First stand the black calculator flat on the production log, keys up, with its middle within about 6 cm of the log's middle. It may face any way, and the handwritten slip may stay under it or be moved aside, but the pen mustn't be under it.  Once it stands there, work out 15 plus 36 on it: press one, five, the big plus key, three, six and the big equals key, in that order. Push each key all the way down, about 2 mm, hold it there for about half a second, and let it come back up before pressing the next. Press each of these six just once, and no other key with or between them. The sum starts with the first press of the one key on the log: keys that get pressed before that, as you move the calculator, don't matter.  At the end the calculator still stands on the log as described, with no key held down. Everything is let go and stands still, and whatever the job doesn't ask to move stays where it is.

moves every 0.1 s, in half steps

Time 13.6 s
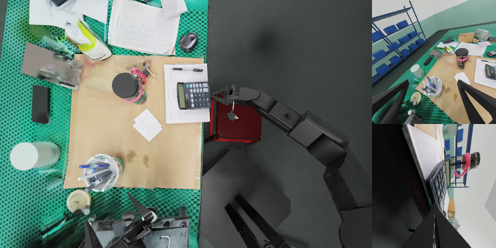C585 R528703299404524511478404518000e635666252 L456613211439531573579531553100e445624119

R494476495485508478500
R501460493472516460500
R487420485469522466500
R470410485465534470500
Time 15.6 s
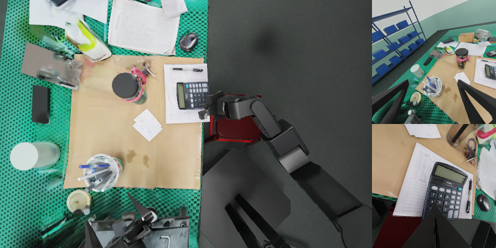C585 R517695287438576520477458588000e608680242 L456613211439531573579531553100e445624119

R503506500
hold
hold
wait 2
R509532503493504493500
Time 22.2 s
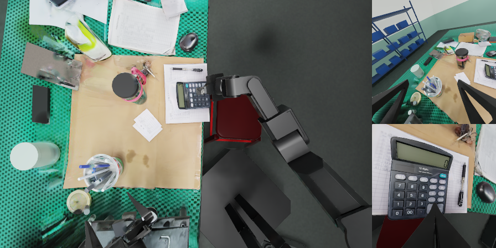C585 R519700306446582517486471595000e603671253 L456613211439531573579531553100e445624119

R525568494484504488500
R521546492493502490500
R519542488495502490500
R518540490495502490500
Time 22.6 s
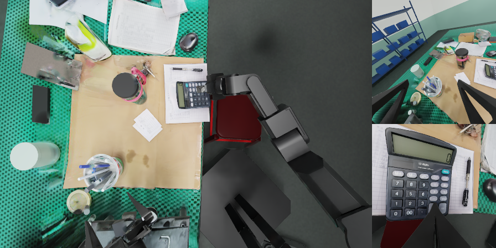C585 R519701306446583515487474596000e603670254 L456613211439531573579531553100e445624119

R519540488495502490500
R518540487495502490500
R500492492507498498500
R481442496520494508500
R474442475522488509500
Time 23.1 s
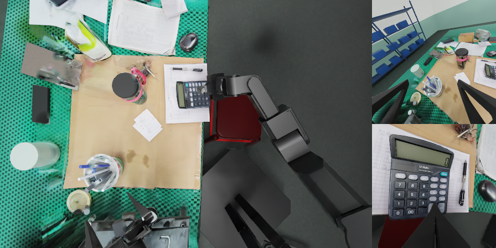C585 R518697306444581519486469594000e604671253 L456613211439531573579531553100e445624119

R473460461517488508500
R484504452507490501500
R493536452498492496500
R492528465497494497500
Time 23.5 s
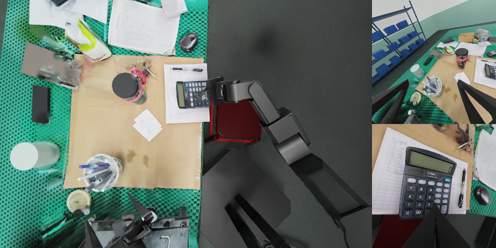C585 R518696301443580520483465592000e605673251 L456613211439531573579531553100e445624119

R488510478
R485502483
R485502483
R485502483
R485502483
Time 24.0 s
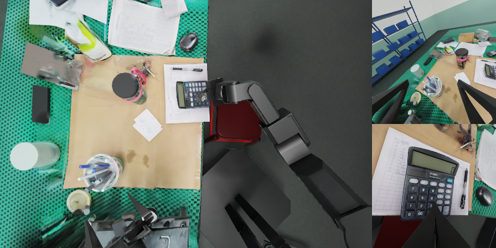C585 R517697300443580519482465592000e605673251 L456613211439531573579531553100e445624119

R488502486
R494502492
R498502496
R500502497
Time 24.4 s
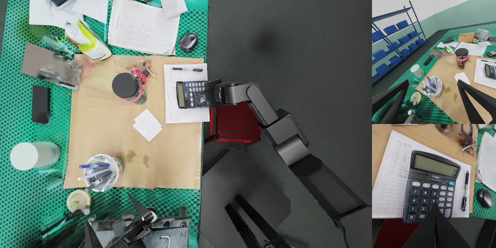C585 R516697299442579519482465592000e605673250 L456613211439531573579531553100e445624119

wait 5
R511534500491504492500
R523566502483506486500
R518558501484506491500
R513530501491504495500
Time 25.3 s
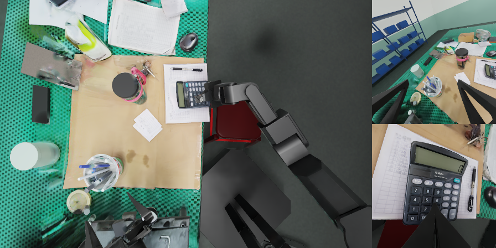C585 R517701299444582517482469593000e604673250 L456613211439531573579531553100e445624119

R513530498493502493500
R513528498493502493500
R513530498493502493500
R513528501494504495500
R499490499503500503500
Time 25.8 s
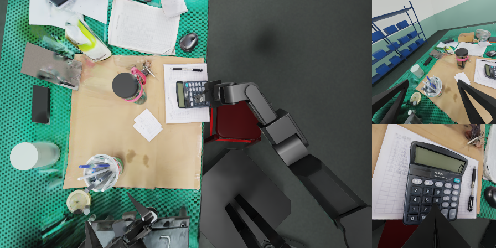C585 R517701299445582517482469593000e604673250 L456613211439531573579531553100e445624119

R487452496513494510500
R476450499512494508500
R471460508506498505500
R475486512496500502500
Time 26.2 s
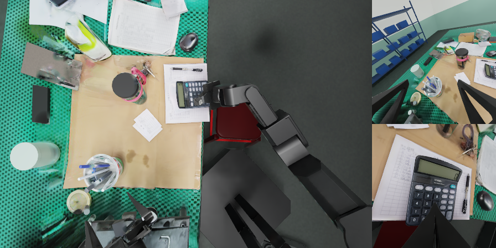C585 R514696298442579518480464591000e604674250 L456613211439531573579531553100e445624119

R476496513494502500500
R488500513
R495500509
R497496509
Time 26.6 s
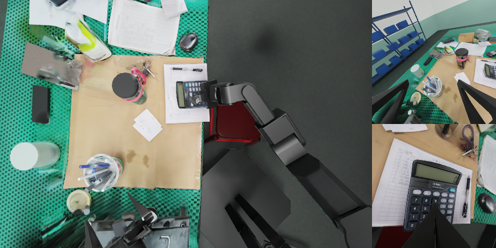C585 R512697298442580517481466592000e601673251 L456613211439531573579531553100e445624119

R496494510
R496494510
R496494510
R497492509
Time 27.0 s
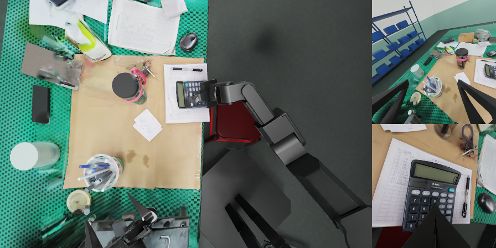C585 R512696299442580517481466592000e601672251 L456613211439531573579531553100e445624119

R499494504
hold
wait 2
R513534501490502493500
R524566501481506488500
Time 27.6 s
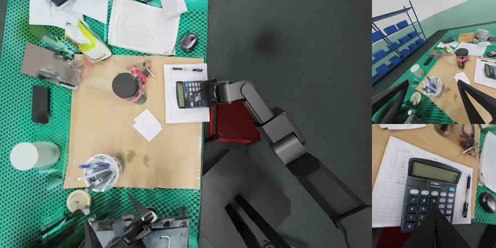C585 R512699300444581515482470593000e601672252 L456613211439531573579531553100e445624119

R523560496484504491500
R518542492493502493500
R518536490496502493500
R518534490496500493500
R518534490496500493500
R518534490496500493500
R503488491507498501500
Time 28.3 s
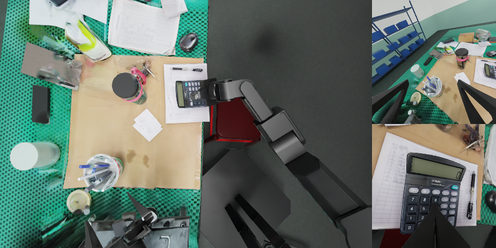C585 R512700300444582514482472594000e600671253 L456613211439531573579531553100e445624119

R486442495519494509500
R498440528514500508500
R518458566506510500500
R541502579493516493500
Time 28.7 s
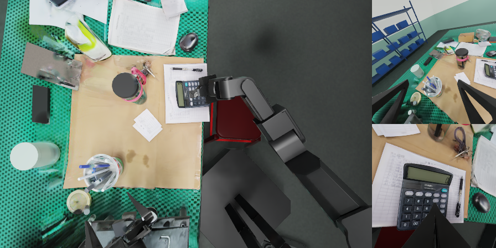C585 R511693305442580518484467593000e599669254 L456613211439531573579531553100e445624119

R555532576486518489500
R547540544488514489500
R526524516494506495500
R510502507
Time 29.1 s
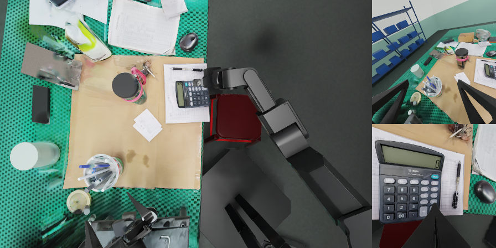C585 R516697311447583517489474596000e600666258 L456613211439531573579531553100e445624119

R512498508
R512498508
R512498508
R512498508
R509500505
R504500501
hold
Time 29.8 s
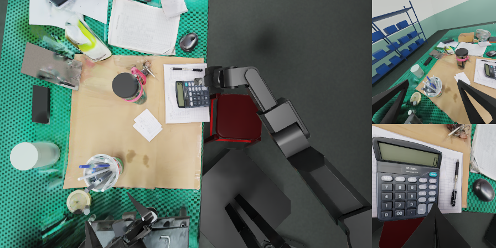C585 R517697312447583517489473596000e601665258 L456613211439531573579531553100e445624119

hold
R514534497490504493500
R528568493481506488500
R525564491484506491500
R518542490490502493500
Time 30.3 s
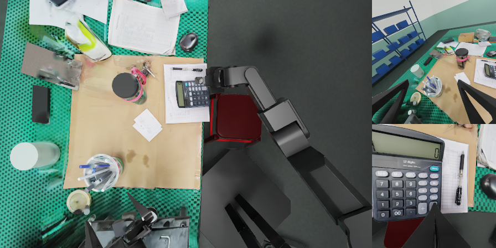C585 R519701313449585514491479597000e600665258 L456613211439531573579531553100e445624119

R517538488493502493500
R517538488493502493500
R517538488494500492500
R517538488494502492500
R497488494506498500500
R476438499519492509500
R477430498516492509514
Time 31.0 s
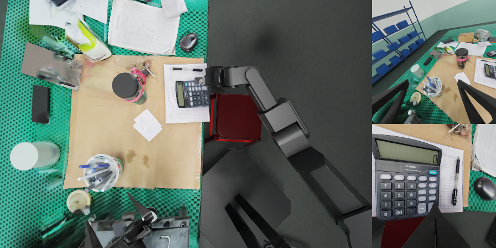C585 R518696313447583517490474596001e601665258 L456613211439531573579531553100e445624119

R492440500510496504506
R527446498503498503531
R552430500503500503526
R584430507506502503540
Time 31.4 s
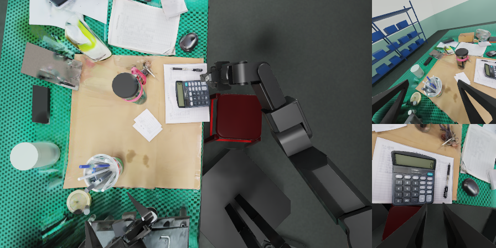C585 R524683312445582518489472595037e604665258 L456613211439531573579531553100e445624119

R602450497503500500540
R586472496503502497540
R558478497504500498538
R520486491501498501524e543484507
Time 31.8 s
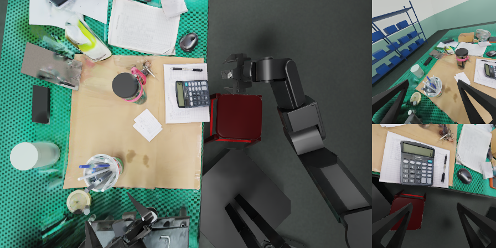C585 R538676312445582519490471595094e615665258 L456613211439531573579531553100e445624119

R505500494501500499509e529486508
R505510491501496496500
R495510487
R497510489
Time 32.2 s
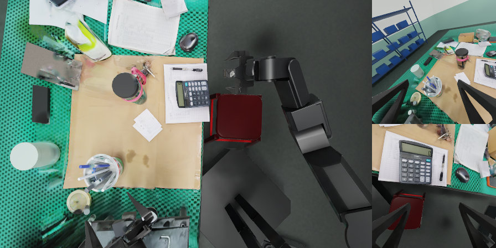C585 R540676313446582520491470595099e619663259 L456613211439531573579531553100e445624119

R495510490
R497506492
R496504493
R496502496
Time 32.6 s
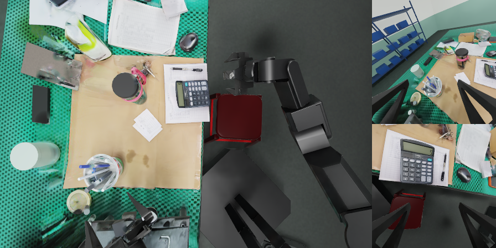C585 R540677312446582519490471595099e619664259 L456613211439531573579531553100e445624119

hold
hold
hold
hold
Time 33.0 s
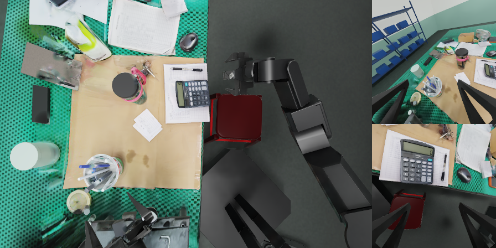C585 R540677312446582519490471595099e619664259 L456613211439531573579531553100e445624119

hold
hold
hold
hold
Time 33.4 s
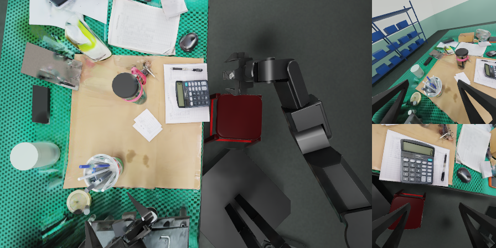C585 R540677312446582519490471595099e619664259 L456613211439531573579531553100e445624119

hold
hold
hold
hold
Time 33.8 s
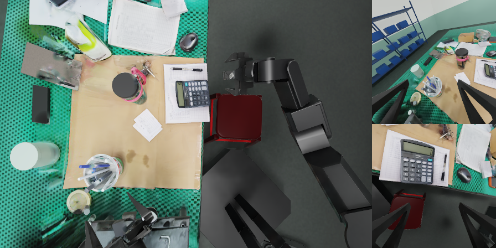C585 R540677312446582519490471595099e619664259 L456613211439531573579531553100e445624119

done
